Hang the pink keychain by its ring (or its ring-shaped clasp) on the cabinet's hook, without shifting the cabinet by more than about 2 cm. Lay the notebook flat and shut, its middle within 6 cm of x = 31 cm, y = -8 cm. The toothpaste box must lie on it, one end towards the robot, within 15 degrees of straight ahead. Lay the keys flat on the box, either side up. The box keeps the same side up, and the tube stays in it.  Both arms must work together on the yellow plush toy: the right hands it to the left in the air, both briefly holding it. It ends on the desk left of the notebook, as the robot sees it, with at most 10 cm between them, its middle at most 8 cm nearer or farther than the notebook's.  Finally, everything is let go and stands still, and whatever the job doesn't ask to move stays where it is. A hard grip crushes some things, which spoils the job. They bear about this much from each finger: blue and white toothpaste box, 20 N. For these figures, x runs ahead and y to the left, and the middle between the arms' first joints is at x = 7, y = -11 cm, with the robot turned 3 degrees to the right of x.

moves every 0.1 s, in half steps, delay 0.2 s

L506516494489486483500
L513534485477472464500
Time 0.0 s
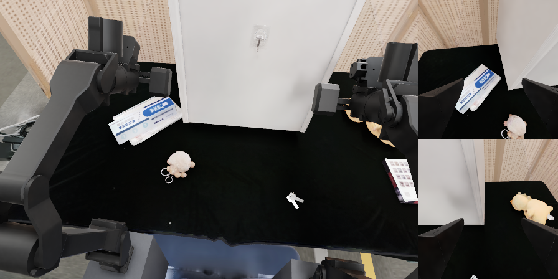C553 R576604365509561579599500489086 L455605384514563577598501482086

L520550476466456448500
L522556472460448443500
L524560472456442445500
L524560472456438447500
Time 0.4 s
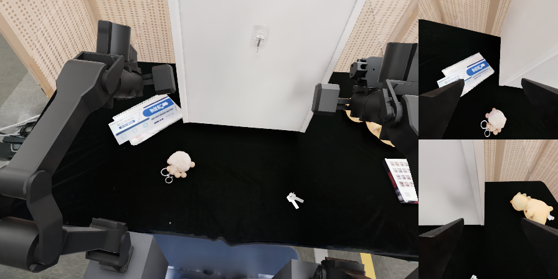C553 R576604365509561579599500489086 L458614379514573567595470513086

L526560472458434451496
L524560470459430455500
L524562470457428463500
L526562470457426467500
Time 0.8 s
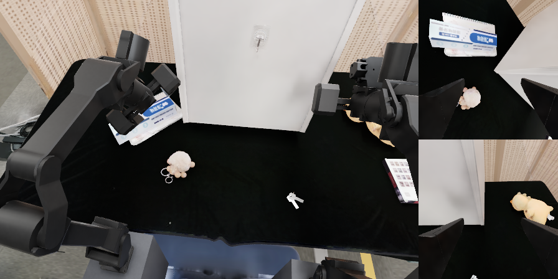C553 R576604365509561579599500489086 L463628372513587547557454568080

L524560470458422473500
L524560472458420477500
L524562470461418483500
L526560470463418487500
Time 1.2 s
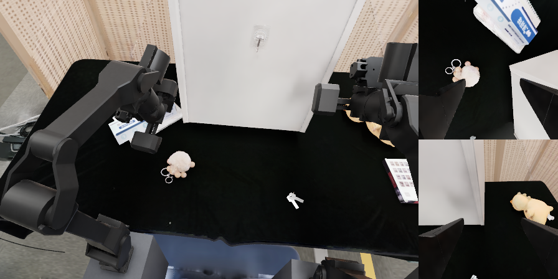C553 R576604365509561579599500489086 L468639366509595529511470595081

L524560470466418495500
L522560470466418499500
L518548475474434502500
L515536481480450503500
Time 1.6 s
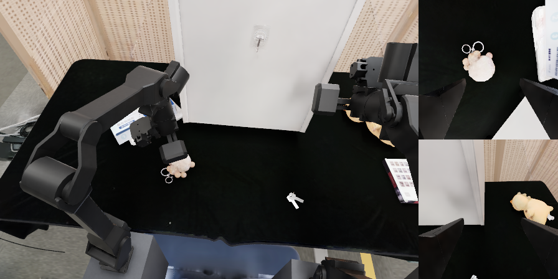C553 R576604365509561579599500489086 L473651360502600509455493589081

L509518491490476503500
L504506498496492502500
hold
hold
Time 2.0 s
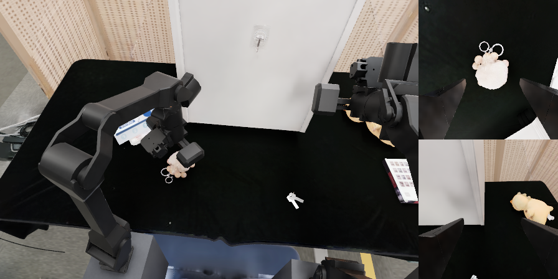C553 R576604365509561579599500489086 L475656358498600501436498577081

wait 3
L506522506
L513544513
L511556509
L504556504
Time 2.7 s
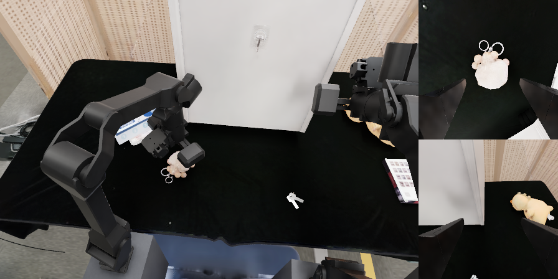C553 R576604365509561579599500489086 L476661359498600501437498577081

L500552502
L500548500
L500528500500500500495
L500510498500500500495
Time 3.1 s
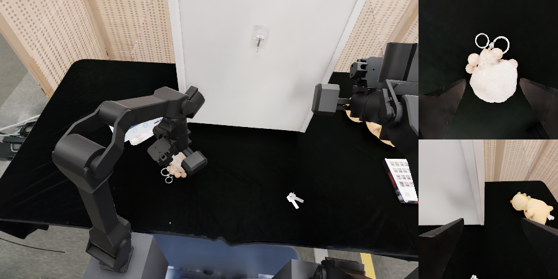C553 R576604365509561579599500489086 L477670359498600501437498577081

L500500500502500500492
L498500498500500500492
L498500500500500500492
L500500502500500500492
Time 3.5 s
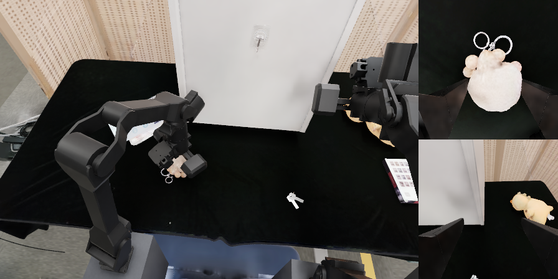C553 R576604365509561579599500489086 L477671359498600501437498577066

L500500500500500500495
L500500500500500500492
L498500498500500500492
L500500500500500500492
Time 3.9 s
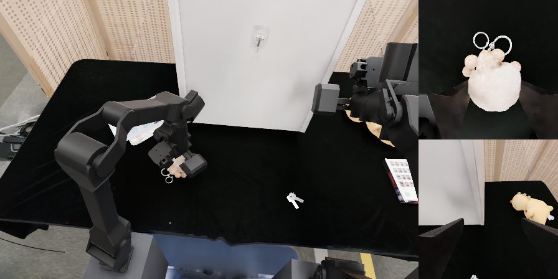C553 R576604365509561579599500489086 L477671359498600501437498577058

L500500500500500500492
L500500502500500500495
L500500500500500500495
L502498500500500500506
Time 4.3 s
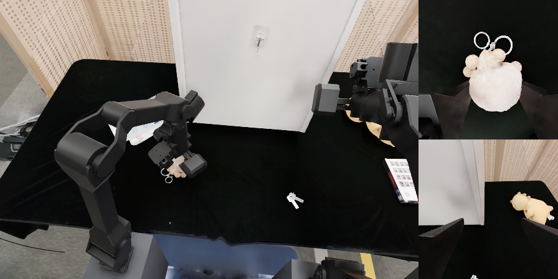C553 R576604365509561579599500489086 L477671359498600501437498577055

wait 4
L500462500504510498500
L498424500506520498500
L504396500514540497500
L510390499518552499500
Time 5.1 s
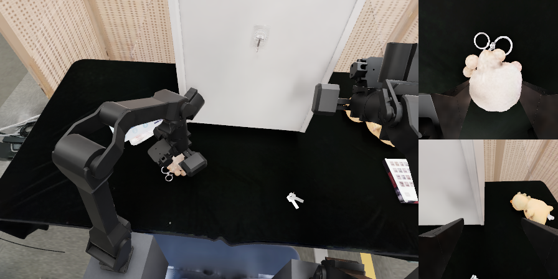C553 R576604365509561579599500489086 L477664360500600503441497581056

L518402503526570500500
L520416503530582502500
L522424502533588506500
L522424504535588509500
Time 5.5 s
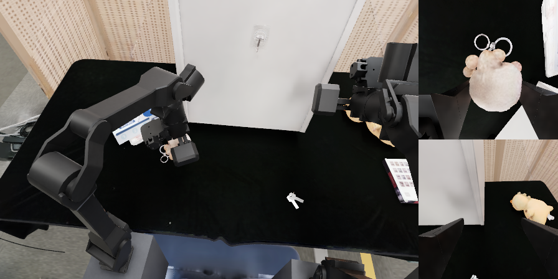C553 R576604365509561579599500489086 L480643360507598520491481598056

L524422504537586511500
L524422504537584513500
L524420504541582517500
L524422504544582521500
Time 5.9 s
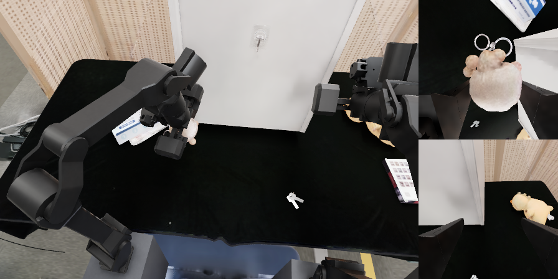C553 R576604365509561579599500489086 L484630362516593534542462583056

L524422504546578523500
L524420504546576525500
L524420504548574529500
L524418504552572530500
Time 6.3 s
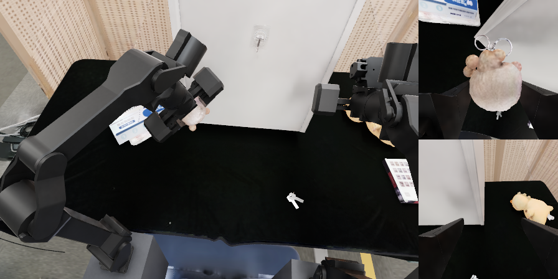C553 R576604365509561579599500489086 L489614364527583549582453533056

L524418504555568532500
L524420504555564534500
L520436503544550529500
L514452501534536522500
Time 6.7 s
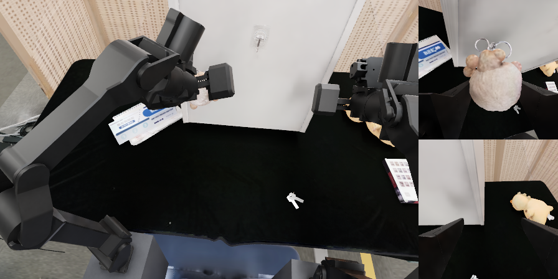C553 R576604365509561579599500489086 L495597365538570561592472474056

L506476502517516511500
L502490500506504504500
L500500500
hold
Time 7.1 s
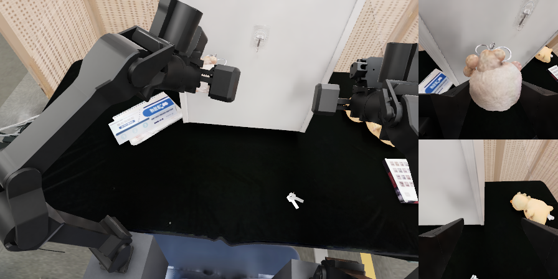C553 R576604365509561579599500489086 L497591366542564564589486456056

hold
hold
hold
hold
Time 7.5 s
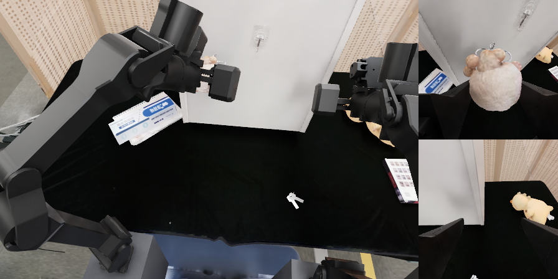C553 R576604365509561579599500489086 L497591366542564565589486456056

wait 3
L538492503
L575488507500502500500
L601482509
L605480512
L595480511
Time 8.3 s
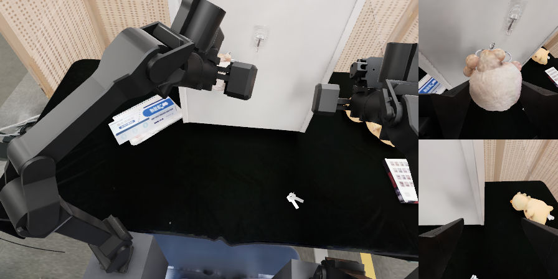C553 R576604365509561579599500489086 L509589367543564564588486455056

L581484508500498498500
L542492505
L512498501
hold
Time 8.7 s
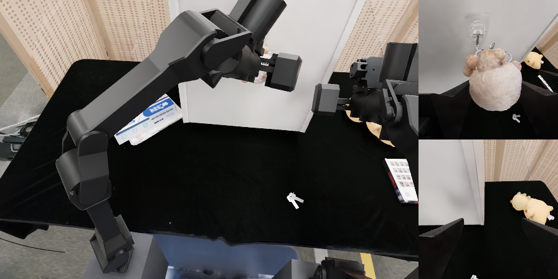C553 R576604365509561579599500489086 L526586368542564564589486456056

hold
hold
hold
L499498512
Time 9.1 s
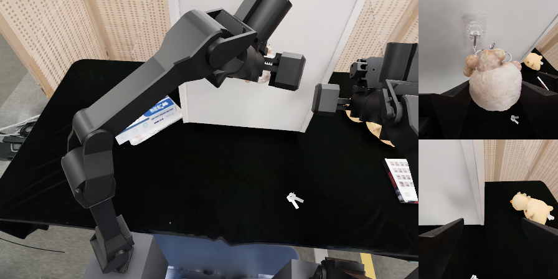C553 R576604365509561579599500489086 L525587369542564564589486456056

L496496524
L498496528
L500498528
L501502516
L500500506
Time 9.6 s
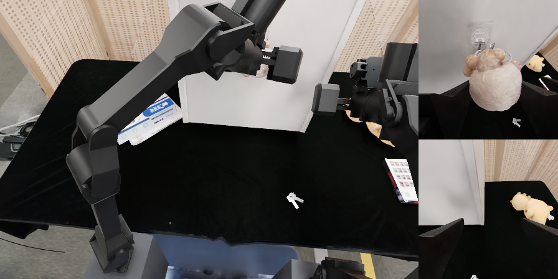C553 R576604365509561579599500489086 L525586374542564565589486456056

L502512500
L502518498
L502526500504500498500
L504528500506500496500
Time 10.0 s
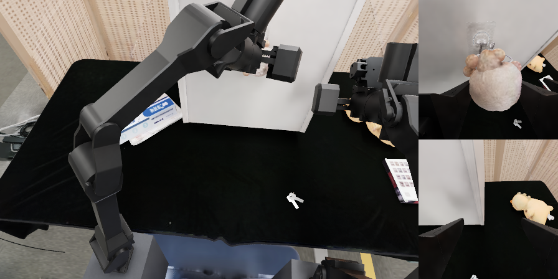C553 R576604365509561579599500489086 L525588374542564564589486456056

L504530502515498491500
L506534504521498486500
L508536505525500484500
L507534510527500484500
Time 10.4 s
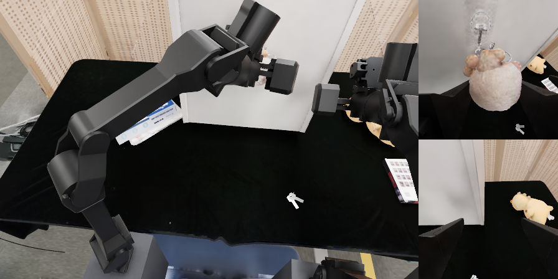C553 R576604365509561579599500489086 L526594374545555570588484455056

L507528516529500482500
L507526520531500482500
L503514514519500489500
L500504504508500495500
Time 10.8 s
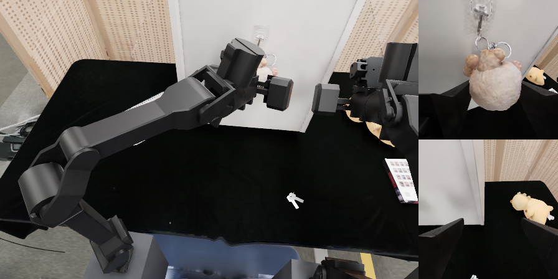C553 R576604365509561579599500489086 L527600377552532579586483451056

hold
hold
hold
hold
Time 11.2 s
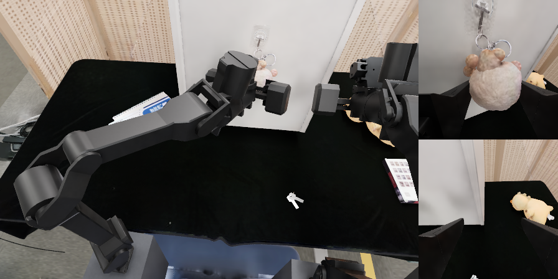C553 R576604365509561579599500489086 L527600377552530580585483451056

hold
L500502500500500500530
L500500500500500500530
L500500500500500500518
hold
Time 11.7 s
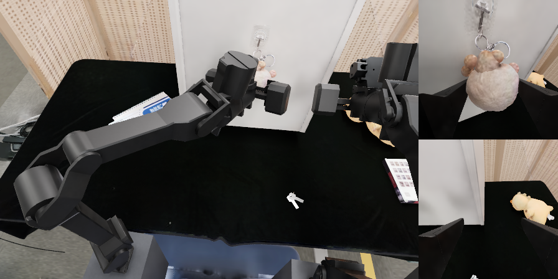C553 R576604365509561579599500489086 L527601377552530580585483451088

hold
hold
hold
hold
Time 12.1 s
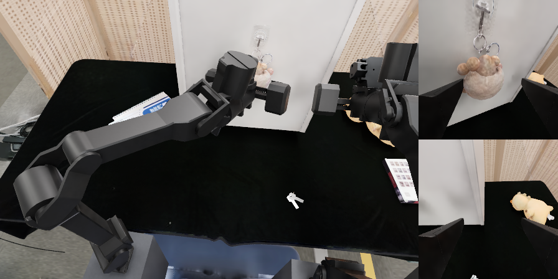C553 R576604365509561579599500489086 L527601377552530580586483451086

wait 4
L482502467498504500500
L461502437500506500500
L421522440492498503500
L393540460484488505500
L373552493479474508500
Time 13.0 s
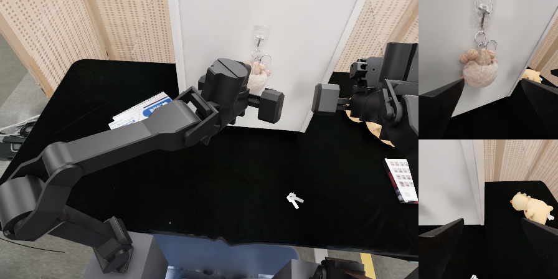C553 R576604365509561579599500489086 L520601368553531579585483449086

L375558513479466508500
L373560523476460506500
L373560523476458504500
L373560523476454504500
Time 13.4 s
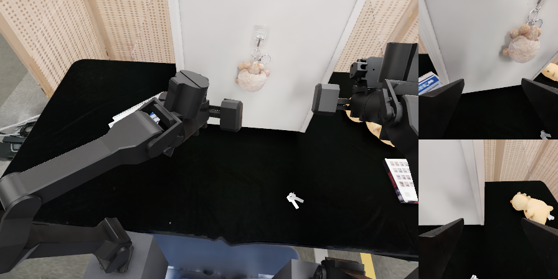C553 R576604365509561579599500489086 L494612369533546582594481472086

L371560524476452502500
L373558521476450500500
L373558521476448500500
L378558529474448498500
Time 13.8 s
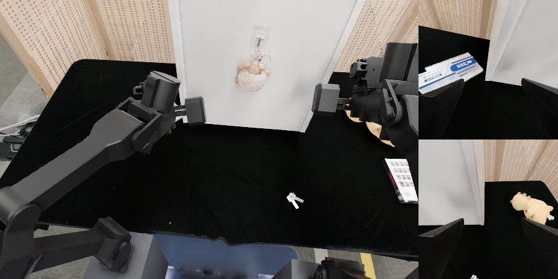C553 R576604365509561579599500489086 L464625374501561579597481513086

L379560539472448496500
L394556564478456496500
L412554585482462495500
L450548608484476495500
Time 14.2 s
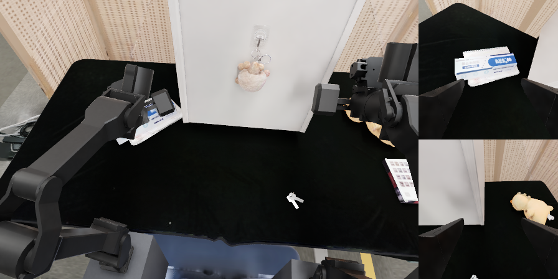C553 R576604365509561579599500489086 L443635381480573565588484545086

L477544622486486495500
L500542630484492495500
L508542630481492493500
L513542625481494493500
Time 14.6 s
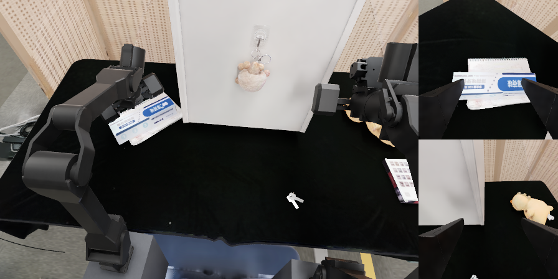C553 R576604365509561579599500489086 L437647408475582552580488558086

L515538625483494493500
L518530601488496495500
L512524575490496497500
L507512538
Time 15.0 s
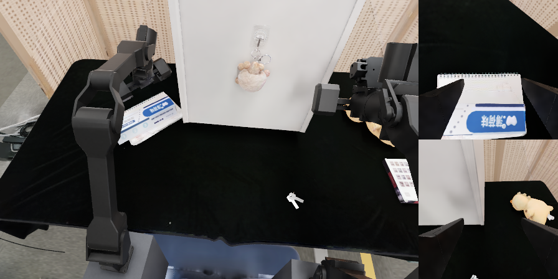C553 R576604365509561579599500489086 L440655430476588541578492562086

L501502512
hold
hold
hold
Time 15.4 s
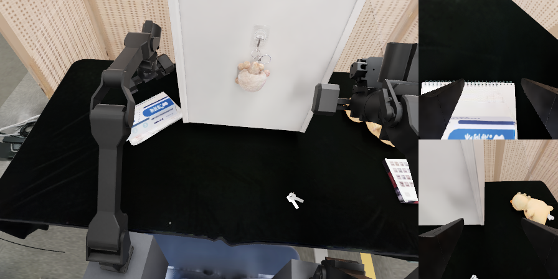C553 R576604365509561579599500489086 L440656433476589540577492563086

hold
L495524510500500502500
L485548519500500506500
L484560521496500506500
L485558519494500506500
L495548510492500503500
L498540502490500499500
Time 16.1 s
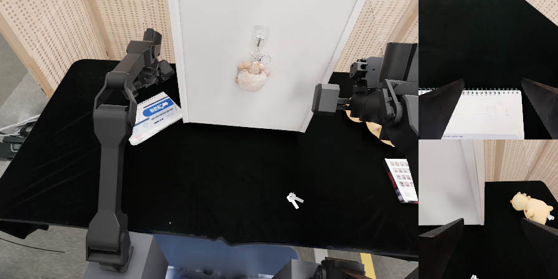C553 R576604365509561579599500489086 L437668437473589537577497563086

L502532498494500498500
L500520500
L500518500
L502516500
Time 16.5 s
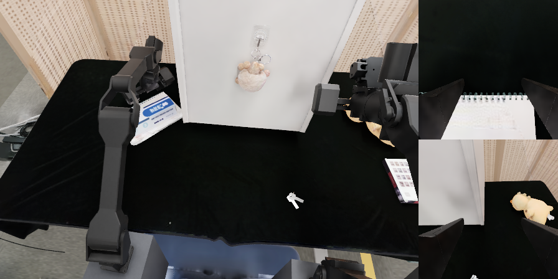C553 R576604365509561579599500489086 L438673437474590535577498563086

L500512500
L500510498
L500506500
L500510498
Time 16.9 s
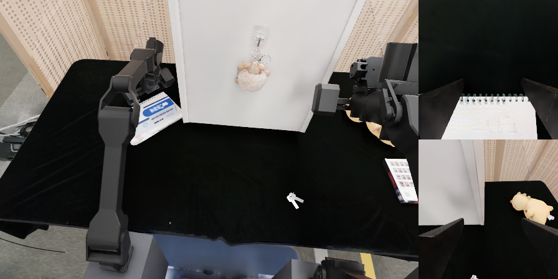C553 R576604365509561579599500489086 L438673437473590536577498563086

L500510498
L498510498
L500508498
L500508498
L500508498
L500508498
L498510498
L498508498
L500508498
L502502496
L504494494
L511498483494500496500
L516502477489502493500
L526502470481518491500
L528502466477532492500
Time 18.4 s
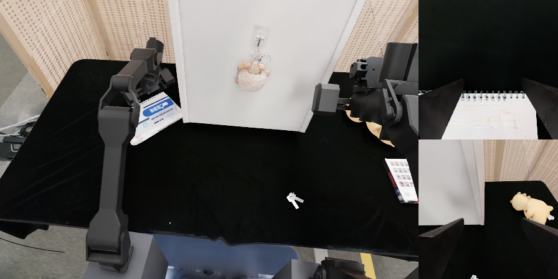C553 R576604365509561579599500489086 L439673434476592531578499562086

L535504455473548488500
L540508445471556486500
L531510438467550486500
L523510432465542491500
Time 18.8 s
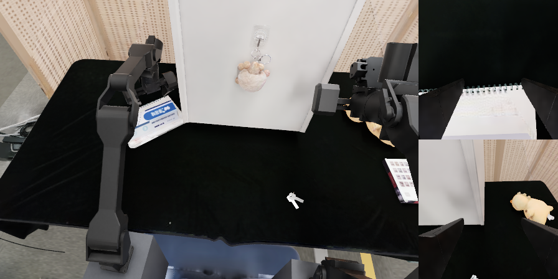C553 R576604365509561579599500489086 L446673426493598520594499535086

L507506431471528492500
L497506432475522494500
L487506435486512497500
L479502437
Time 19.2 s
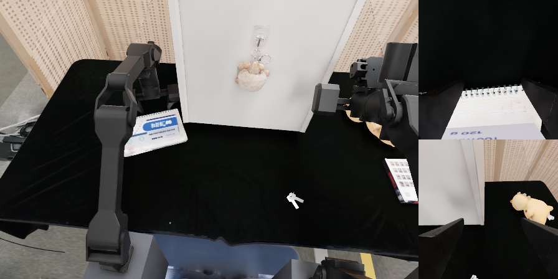C553 R576604365509561579599500489086 L448674415501600503598498518086

L475506438500492500500
L472504442500486500500
L474502444498486500500
L474504446498484500500
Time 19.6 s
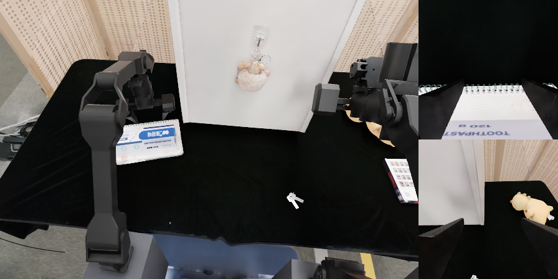C553 R576604365509561579599500489086 L444674403502600502598498520086

L486502469500490500500
L495500490
hold
hold
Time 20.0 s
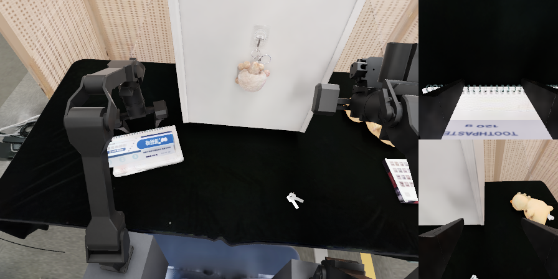C553 R576604365509561579599500489086 L440674396502600501596498527086

hold
hold
L486502473498494500500
L472502450500486500500
L467504436500482500500
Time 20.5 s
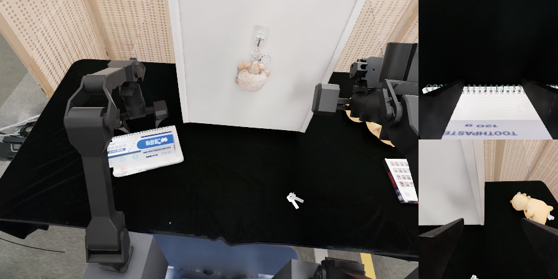C553 R576604365509561579599500489086 L440674394502600501596498527086

L467502436500480500500
L469502432498476500500
L473504430498474500500
L479504429500474500500
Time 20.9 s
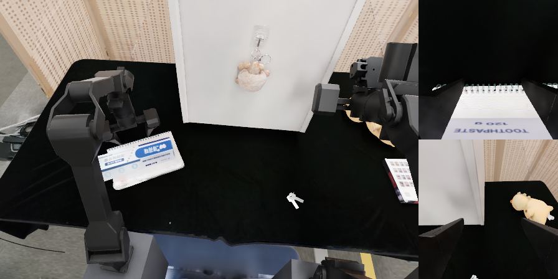C553 R576604365509561579599500489086 L433674379501600501590498543086

L485504427500472500500
L499504428500464500500
L511504429500456498500
L527504432498456498500
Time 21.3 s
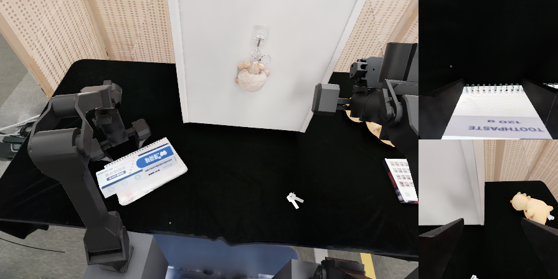C553 R576604365509561579599500489086 L430674364500600502578499562086

L535502435498458498500
L542502439500458498500
L546502440500458498500
L552502446500460498500
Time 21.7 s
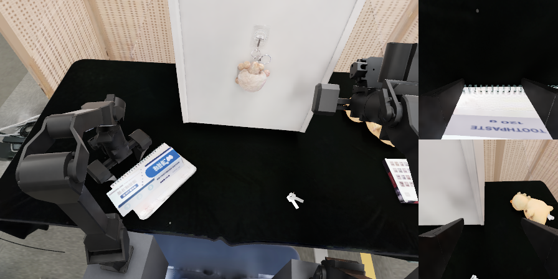C553 R576604365509561579599500489086 L436674353500600501560499580086

L554502450500460498500
L559502456500460498500
L561502459500462498500
L568500465500462498500
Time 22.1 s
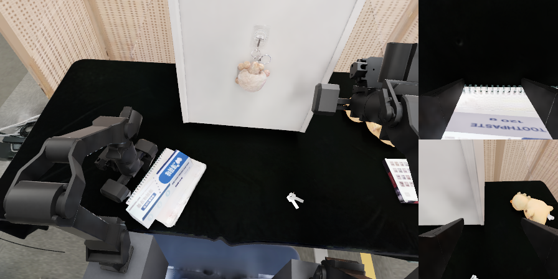C553 R576604365509561579599500489086 L448674341500600502532499595086

L568500467500462498500
L570498477500468498500
L573500483498474498500
L574498495500482498500
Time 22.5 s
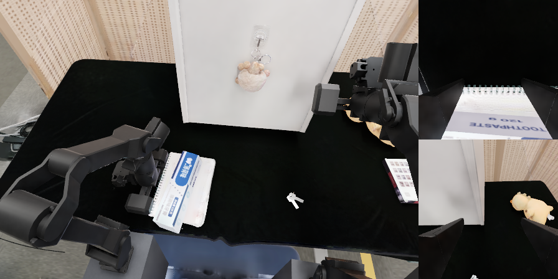C553 R576604365509561579599500489086 L460674335499600502510498599086

L574498501500488498500
L571498507
L565498511
L537500507
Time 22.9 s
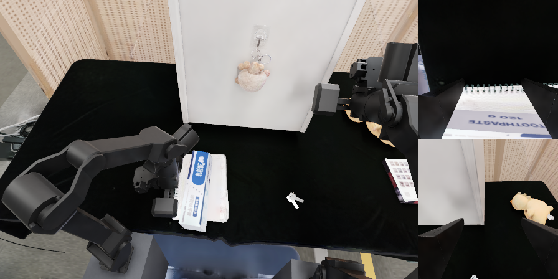C553 R576604365509561579599500489086 L474674335499600501502499600086

L512500503
hold
hold
hold
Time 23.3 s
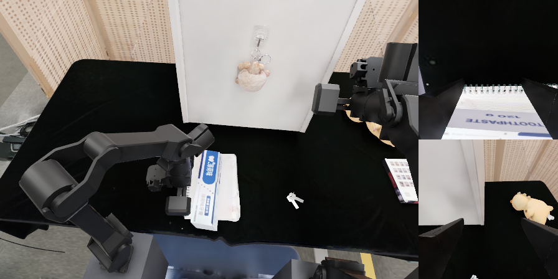C553 R576604365509561579599500489086 L479674336500600502501498600086

R531522514491498485500 L486470499500502500500
R558542530482496471500 L470442500
R585564544471490460500 L448416502502498498500
R600572553465486454500 L438406499504494498500
R607576558459478455500 L444426500519490483493
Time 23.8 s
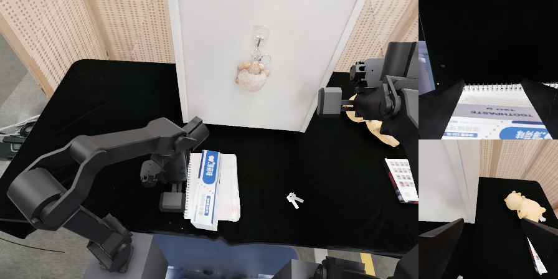C553 R589614372518569570598479495086 L472662336501600502501498600086

R603578561457472457500 L456454501532488470493
R595576567457468461500 L458468503542484467494
R592576575457466465500 L456464503546482471494
R584574582456460469500 L452466502547482479491
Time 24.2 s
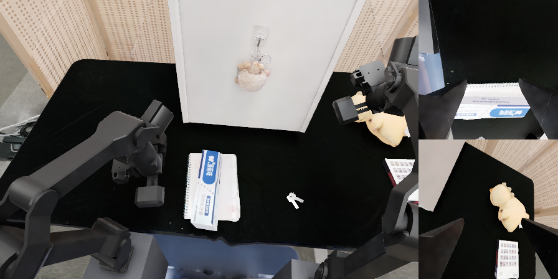C553 R609630385526581553586456525086 L462652336517595525488477597073

R580572584456456471500 L452466502547482482500
R561556568464462479500 L452468502547482488492
R531530534481482489500 L472482500530488496500
R509506507496496498500 L492494501510496499500
